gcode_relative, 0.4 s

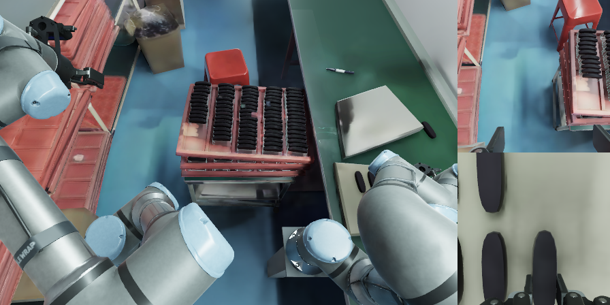R 129 -627 55, 0 0 -100, 4 -100 0, 25. L 373 363 404, 45 -1 -89, -1 -100 1, 88. Camera -130 -41 936, 48 1 -88, 1 -100 -1

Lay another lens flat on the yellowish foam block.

T1 G91 G1 X0.6 Y-0.6 Z-1.3 A0.0 B0.0 C0.0 S0.0
